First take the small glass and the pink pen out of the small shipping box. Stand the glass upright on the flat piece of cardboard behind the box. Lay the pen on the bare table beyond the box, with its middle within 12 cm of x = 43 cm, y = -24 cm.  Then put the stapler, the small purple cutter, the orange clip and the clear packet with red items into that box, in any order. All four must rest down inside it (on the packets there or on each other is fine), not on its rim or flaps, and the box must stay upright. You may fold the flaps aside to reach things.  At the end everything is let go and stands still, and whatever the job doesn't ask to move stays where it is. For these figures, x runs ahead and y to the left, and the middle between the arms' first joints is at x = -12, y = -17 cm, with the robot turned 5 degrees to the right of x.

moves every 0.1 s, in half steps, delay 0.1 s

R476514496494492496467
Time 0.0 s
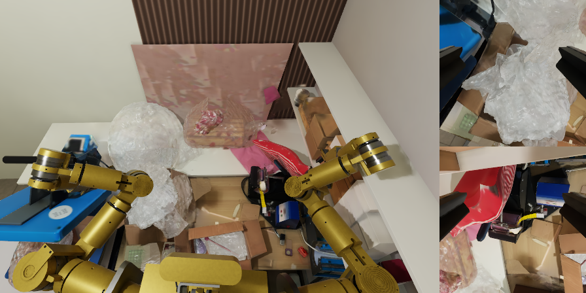C551 R607720387503595530491531405092e566685349 L377723382501584554583469547092e432676348

R449528491488482493467
R421546487483472491477e425518463
R403556482479466491500e415522451
R384560477478460493500
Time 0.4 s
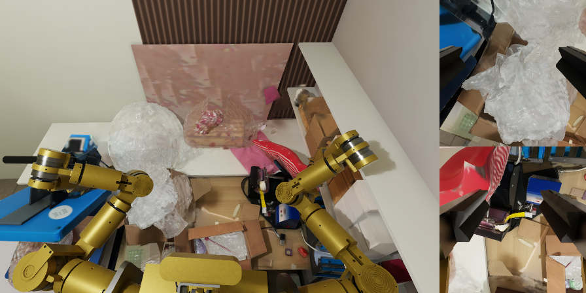C551 R593729384505598520510520402056e556689344 L377723382501584554583469547092e432676348

R390564475477460491500
R392564473477460491500
R392562471478458495500
R394562469480458497500e487556481
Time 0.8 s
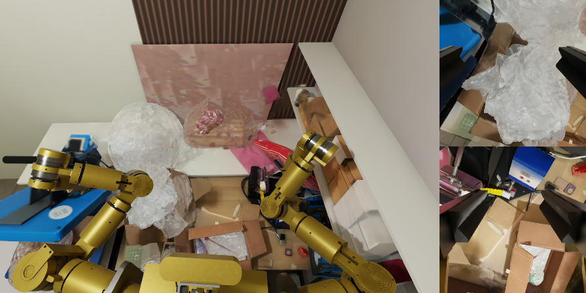C551 R570742379506600506541503409057e545697335 L377723382501584554583469547092e432676348

R400564466480460495500
R405564464480458495500
R405562462482456499500
R407560456484456501500
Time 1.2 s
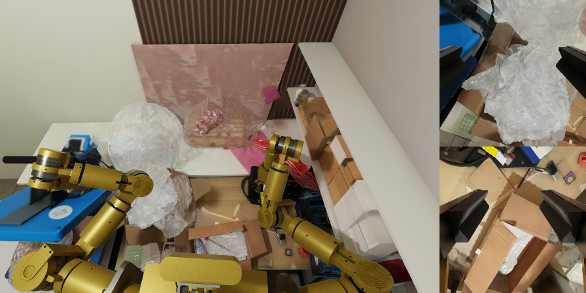C551 R545756371507600494571490430057e544708331 L377723382501584554583469547092e432676348

R409560450484456501500
R412556442486456503500
R416552435488454505500
R421550427490454507500
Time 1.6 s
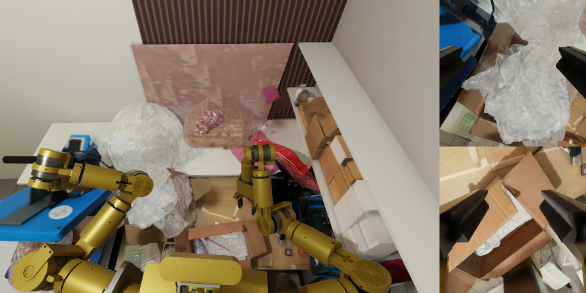C551 R526766360507599487589488456057e544716328 L377723382501584554583469547092e432676348

R427548419492456507500
R434552416497458508500
R440554414499458508500
R443566418503462508500
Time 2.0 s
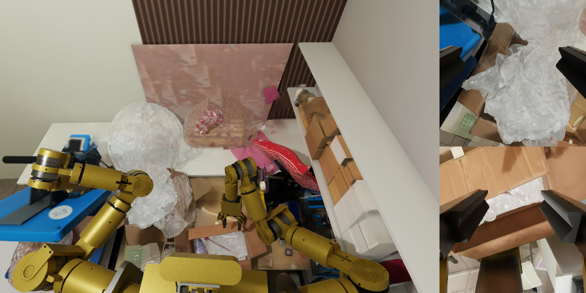C551 R510777342504599486599494488057e545726322 L377723382501584554583469547092e432676348

R447576423505464508500
R456586435506470506500
R465592448508476503500
R478586463508480503500e529548478
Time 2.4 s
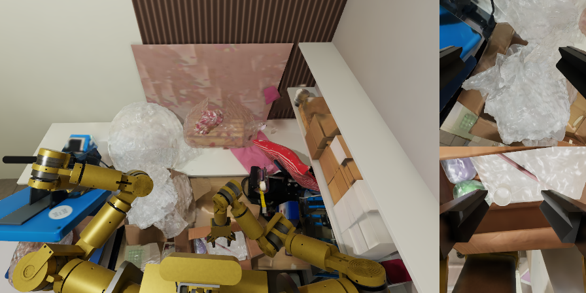C551 R499794330501600493599499511057e548737315 L377723382501584554583469547092e432676348

R488578475508484501500e533540490
R501568492508488499500
R506556496506492500500
R508544497504494498500
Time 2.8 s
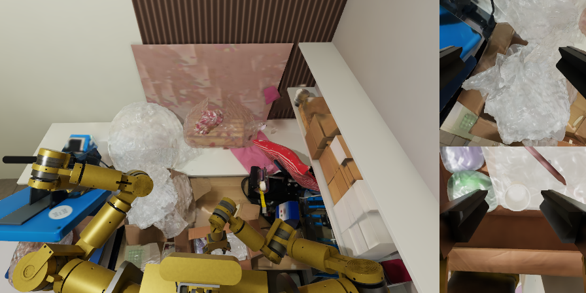C551 R496808326499600499598501521057e553744311 L377723382501584554583469547092e432676348

R508536499502496498500
R506520502e517504513
R506506500e511498515
R507500508
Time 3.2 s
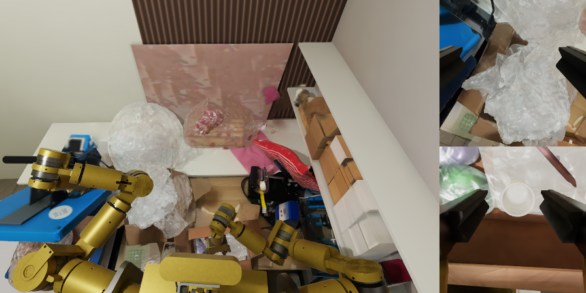C551 R496812325499600499597501523057e555746311 L377723382501584554583469547092e432676348

R504500502
R504502502
R504502502
hold
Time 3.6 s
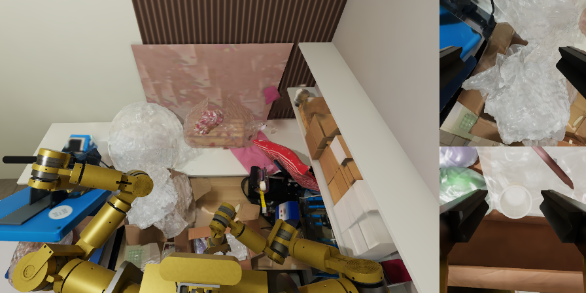C551 R496813326500600500597501523057e555746312 L377723382501584554583469547092e432676348

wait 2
R500500500500500500494
R500500500500500500494
R500500500500500500489
R500500500500500500489
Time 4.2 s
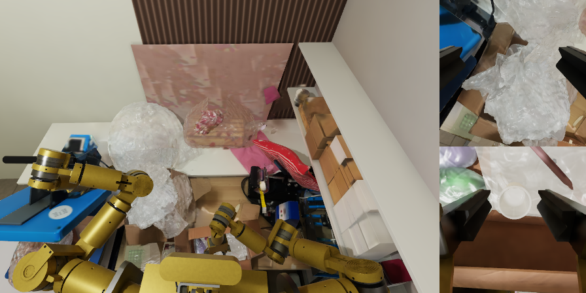C551 R496813326500600500597500523048e556746312 L377723382501584554583469547092e432676348

R500500500500500500489
R500500500500500500489
R500500500500500500489
R500500500500500500489
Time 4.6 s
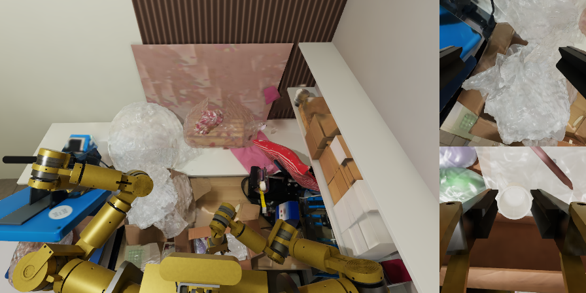C551 R496813326500600500597500523031e556746312 L377723382501584554583469547092e432676348

R500500500500500500489
R500500500500500500494
R500500500500500500494
R504480504500500500494
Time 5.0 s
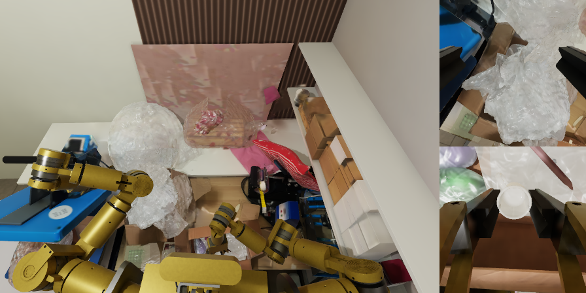C551 R496813326500600500597500523031e555746312 L377723382501584554583469547092e432676348

R510460505500500500504
R513438509
R515424511498500500500
R513426513e501462544
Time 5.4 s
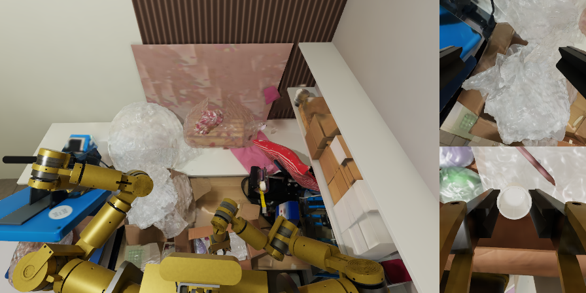C551 R501801327501600498597499523031e555742316 L377723382501584554583469547092e432676348

R513434513498502502500e505462546
R509462513
R501490508
hold
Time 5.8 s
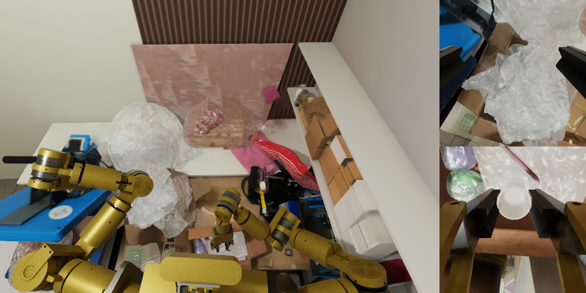C551 R502793328500600498597500523031e554736322 L377723382501584554583469547092e432676348

hold
R508468505
R517434511496500502500
R520418535496502504500
R527416552498504504500e522438563
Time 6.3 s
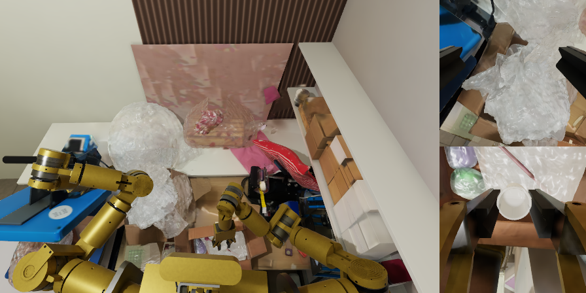C551 R505782331499600495598502522031e556731327 L377723382501584554583469547092e432676348

R535438576500506504500e543442569
R544462599502508502500
R551490603502510502500
R555512605502510502500
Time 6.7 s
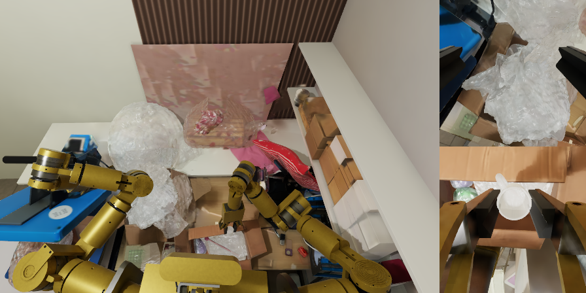C551 R513773349496600495598505518031e564723338 L377723382501584554583469547092e432676348

R559532600502510500500e573492537
R560544596504510498500e568498530
R564556590504510496500
R557566580502510496500
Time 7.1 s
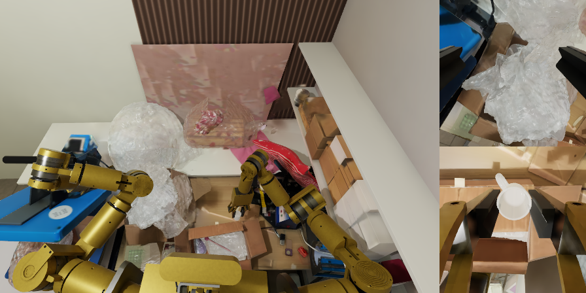C551 R524781369495600498599505512031e576723343 L377723382501584554583469547092e432676348

R552582565499508492500
R547592551499508490500
R538592532499506492500
R531590516498504494500
